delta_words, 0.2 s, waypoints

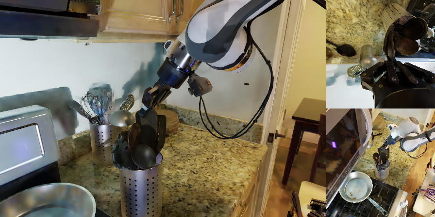R -50 200 588, -56 82 12, -40 -13 -91, 11. Camera 487, 0 31 95, 100 -2 0

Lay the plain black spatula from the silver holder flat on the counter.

R left 1 up 1 away 1 close 11
